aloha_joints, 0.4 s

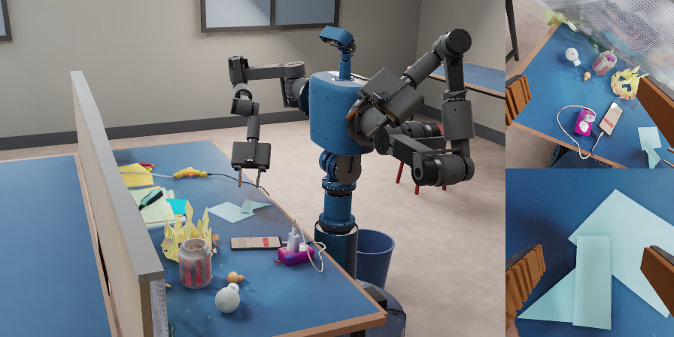R joints -10 52 -112 70 49 17, 323 -69 94, 30 57 -77, 89 -46 0, 55. L joints -92 -2 -113 74 -126 123, 226 490 447, 80 1 -60, 31 -86 41, 68. Camera 950 1675 828, -32 -88 -34, -94 35 0
[-1.603, -0.029, -1.964, 1.299, -2.202, 2.149, 1.00, -0.172, 0.911, -1.962, 1.219, 0.848, 0.288, 0.82]

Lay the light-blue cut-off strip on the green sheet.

[-1.603, -0.029, -1.964, 1.299, -2.202, 2.149, 1.00, -0.372, 0.917, -1.909, 1.042, 0.773, 0.265, 0.81]
